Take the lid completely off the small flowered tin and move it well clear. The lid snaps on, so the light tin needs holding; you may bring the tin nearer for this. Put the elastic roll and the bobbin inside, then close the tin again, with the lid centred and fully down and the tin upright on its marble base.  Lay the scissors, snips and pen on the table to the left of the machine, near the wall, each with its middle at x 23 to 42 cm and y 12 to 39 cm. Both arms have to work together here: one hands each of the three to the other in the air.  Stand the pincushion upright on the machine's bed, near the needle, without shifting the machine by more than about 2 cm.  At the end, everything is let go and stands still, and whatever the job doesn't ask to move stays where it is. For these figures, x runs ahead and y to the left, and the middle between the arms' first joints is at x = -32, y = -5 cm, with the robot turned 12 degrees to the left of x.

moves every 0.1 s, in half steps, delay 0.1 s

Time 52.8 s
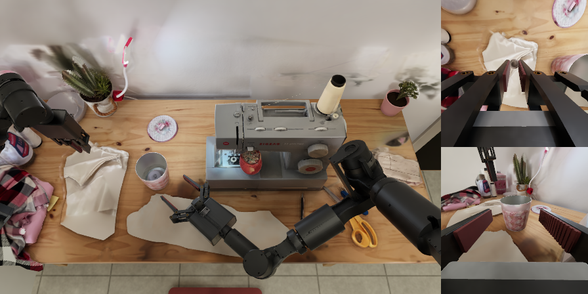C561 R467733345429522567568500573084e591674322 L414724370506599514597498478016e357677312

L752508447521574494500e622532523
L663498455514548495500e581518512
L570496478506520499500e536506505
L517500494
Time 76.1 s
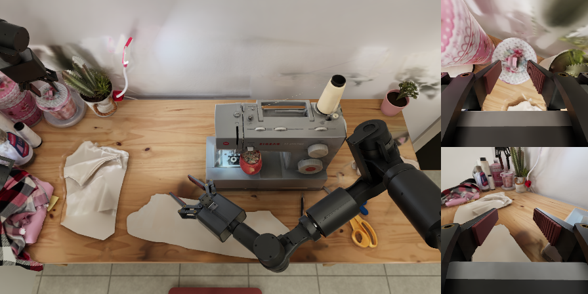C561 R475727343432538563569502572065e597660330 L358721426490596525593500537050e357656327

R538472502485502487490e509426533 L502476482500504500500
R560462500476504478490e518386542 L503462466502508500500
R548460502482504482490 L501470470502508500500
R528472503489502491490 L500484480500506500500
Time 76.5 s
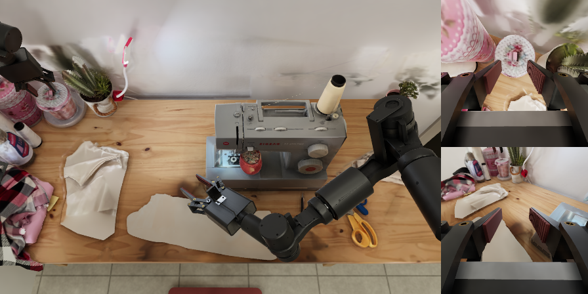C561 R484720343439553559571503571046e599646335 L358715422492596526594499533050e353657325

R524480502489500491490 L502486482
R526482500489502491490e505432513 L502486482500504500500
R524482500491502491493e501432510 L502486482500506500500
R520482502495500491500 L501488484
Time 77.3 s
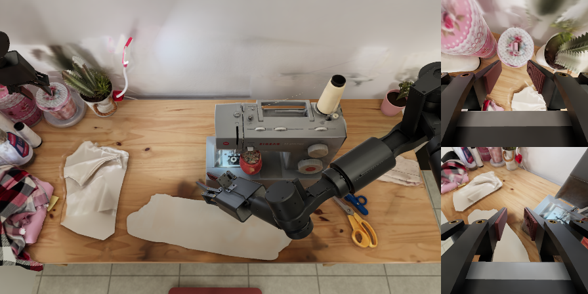C561 R494715342448568551573504569034e604625338 L359710414494596526596499526050e348658321

R524482502491500491500 L502486480502506500500
R522484504493502493500 L501490484
R522484502493502493500 L499490484500504502500
R524484500491502491500e511442491 L500488482500506502500
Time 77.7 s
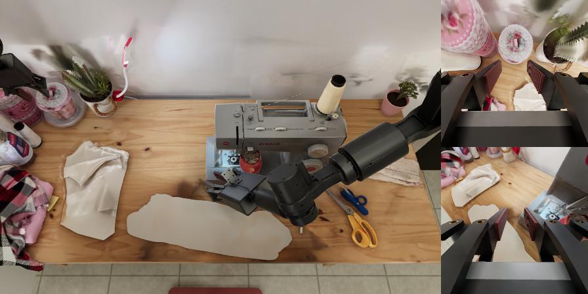C561 R499713341453575546573504568034e606614338 L360708411494596527597500523050e345658319

R524482500489502491500e511436489 L502488480500506500500
R524480504491502491500 L502488480
R526482504491502491500 L502486480500506500500
R520484500493502493500 L501488484
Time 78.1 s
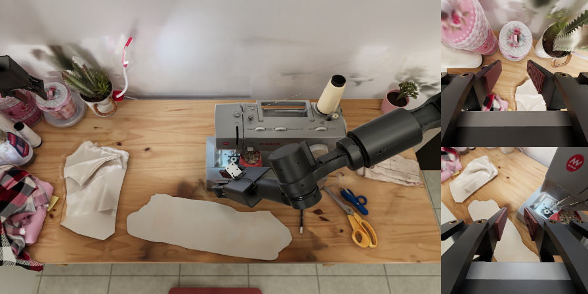C561 R504710341458581541574504568034e609604336 L360705407495596527598500519050e343658317

R520484500491504493500e511460487 L501490484500504500500
R522484500491502493500e513456485 L502490482500506500500
R524480502491502493500 L502488480
R526484500489502491500 L500488480500504500500
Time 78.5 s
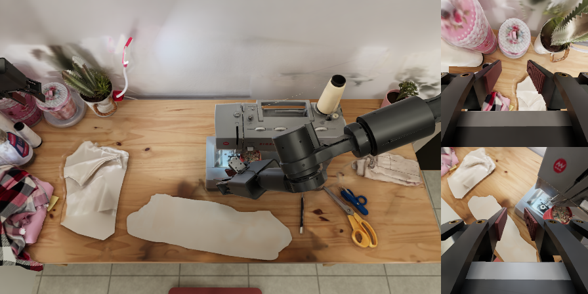C561 R508706340463586535574505567034e612598334 L361703403496596528599500515050e341658315

R524484500489502491500 L502488482500506500500
R520486502493502493500 L501490486
R520484502493504493500e509476489 L501490484500504500500
R522484498491502491500e507474489 L502488482502506500500
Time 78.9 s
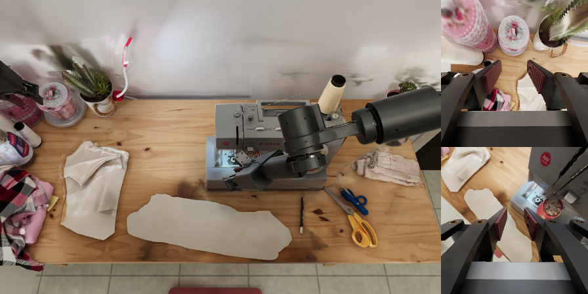C561 R513703340469590530575504566034e615595332 L361700399497596528599499512050e339658314

R524484500489502491500 L502488482
R526484500489504493500 L500490482500504500500
R524484500491504493500 L501490484500506500500
R520486500493502493500 L501490486
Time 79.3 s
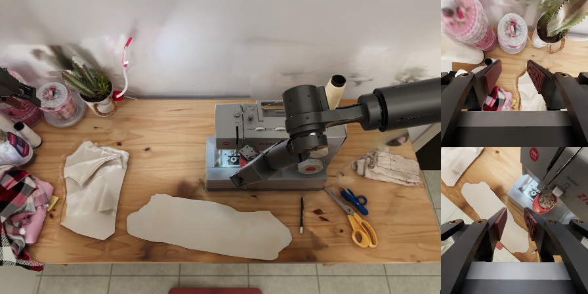C561 R519701340475594523576504564034e617592331 L362698396498596529600499509050e337659312

R510490501494502495500 L501494492
R510492501494502495500 L501496494500502500500
R514492499494500495500e501486494 L501496494
R514490499494500495500e503486494 L501496494500502500500
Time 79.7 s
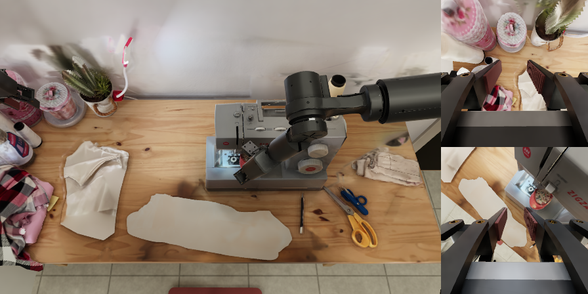C561 R521698339479596519577504564034e617591330 L362697394498596529600499507050e336658311

R512488499494502495500 L501496494
R512492499494502495500 L501496494
R510494501 L501498494500502500500
R510494501496500496500 L498498496
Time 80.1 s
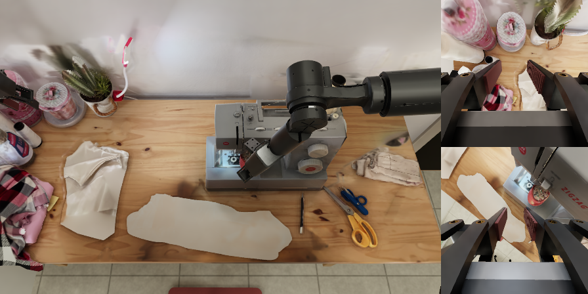C561 R524697339482597516577504563034e618590330 L362696393499596529600499506050e336658311

R510494499 L498498496
R506494499496502498500 L500498496
R506494499 L500498496500502500500
R506494501496500498500 L500498496
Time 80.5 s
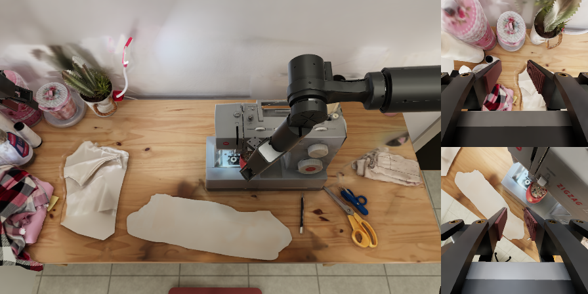C561 R525696339484598514578504563034e618590329 L362696392499596529600499505050e336658311

R506496501
R504496500 L500498498
R504498498498500498500 L500498498
R504498498 L500498496
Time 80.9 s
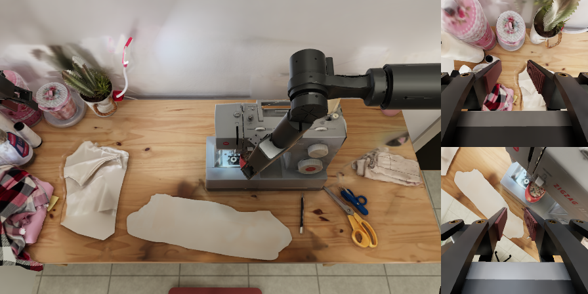C561 R527695339486598512578504563034e618590329 L362696392499596529600500505050e335658310

R504496500498502498500 L500498496500502500500
R504496500 L500498496
R504496500 L500498496
R504498498498500498500 L500498496
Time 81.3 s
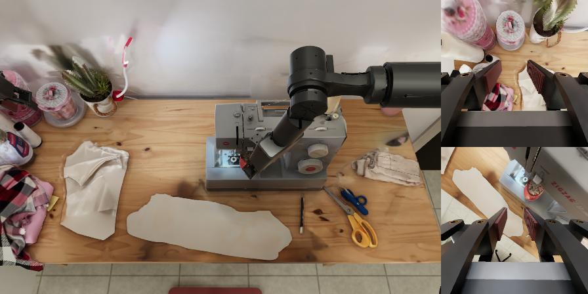C561 R527695339487598511578503562034e618590329 L362695391499596529600500504050e335658310

R504498498 L500496498
R504496500498500498500 L500498498500502500500
R504496500 L500498496
R504498500498500500500 L500498496
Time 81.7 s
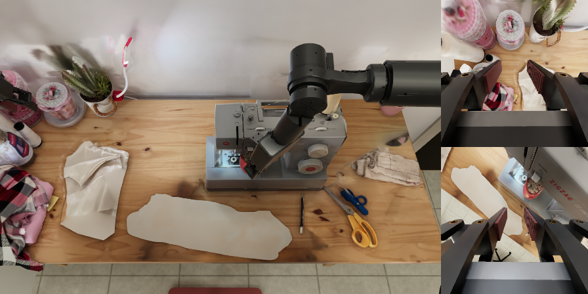C561 R529694339488599510579503562034e618589329 L362695390500596529600499503050e335658310

R502498498
hold
hold
hold
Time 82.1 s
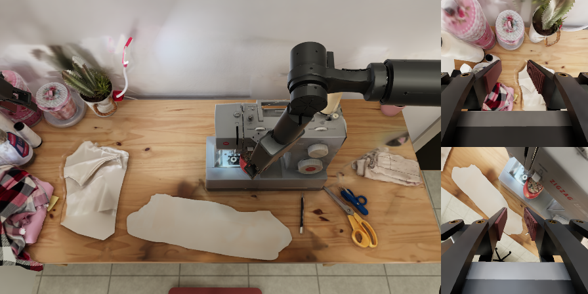C561 R529694339488599510578503562034e621590329 L362695390500596529600500503050e335658310

hold
R532518505499498494500e514504499
R612558510495492486500e555510491
R697600502490486477500e601516475
R743618474485484470500e618518463
R726602447480486474500e606516458
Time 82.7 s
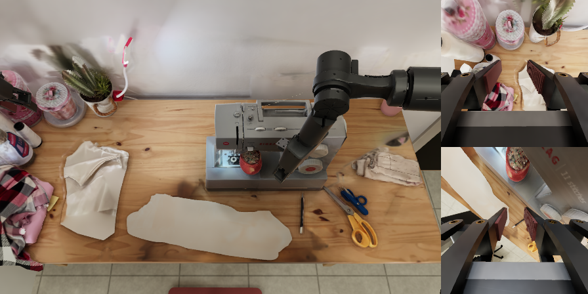C561 R562710339502600503570496571034e632592325 L362695390500596529600500503050e335658310

R656566446483492484500e576510465
R565526474492500495500e534504481
R515506493
hold
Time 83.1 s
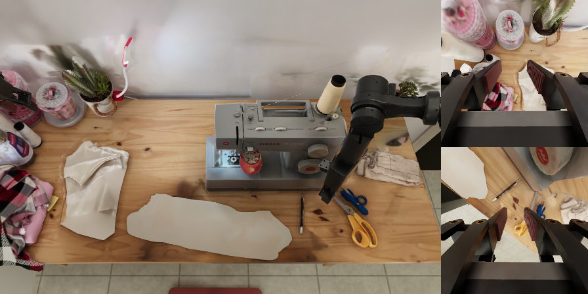C561 R582719331509599495568497573034e645594320 L362695390500596529600500503050e335658310

hold
hold
R537532507496506500500e519510492
R635602517488522499500e563528468
R737650504485534493500e594534442
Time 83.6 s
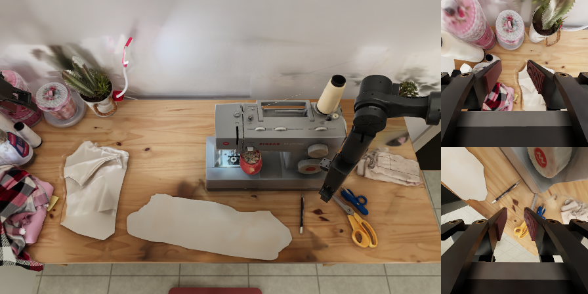C561 R591727334507599492571501571034e649595318 L362695390500596529600500503050e335658310

R731622483489530489500e577522445
R624556479495518493500e537508469
R531512491500506498500
hold
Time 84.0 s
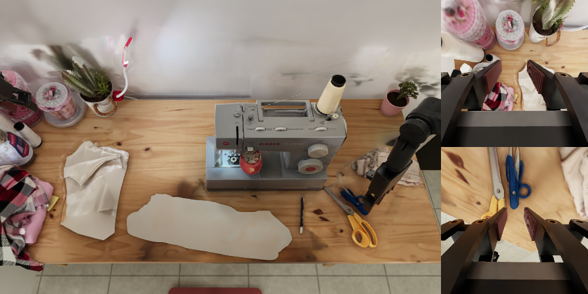C561 R622743331511598485580500560034e659599311 L362695390500596529600500503050e335658310

hold
hold
hold
R502520502500496500500e493508511
R504554502500490500500e481522528
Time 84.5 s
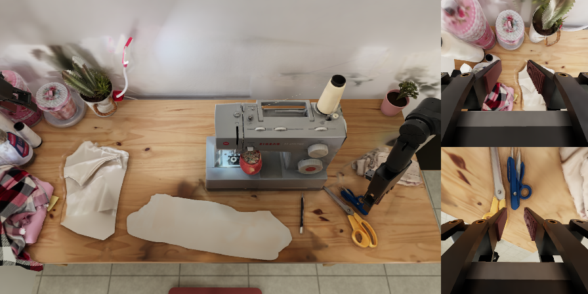C561 R621744332510599487580500561034e659600312 L362695390500596529600500503050e335658310

R504562498498490500500e479526530
R505534494e488516517
R502510496
hold
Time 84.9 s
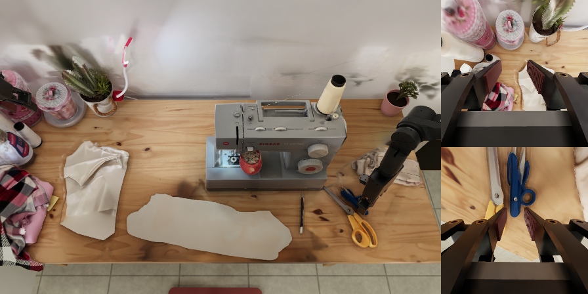C561 R621752332511598486577500564034e656603315 L362695390500596529600500503050e335658310

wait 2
R502500498
R504502496
R504502496
R504500496
R504500496
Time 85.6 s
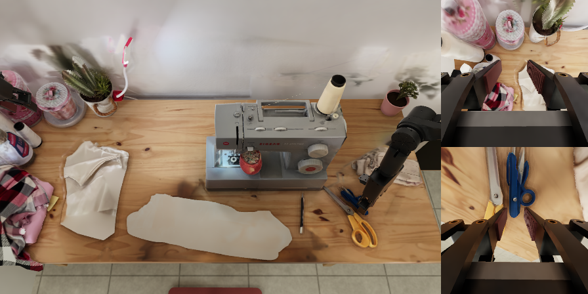C561 R622752332511598487577500564034e656603315 L362695390500596529600500503050e335658310

R504502496
R502502496
R504502496
R504502496
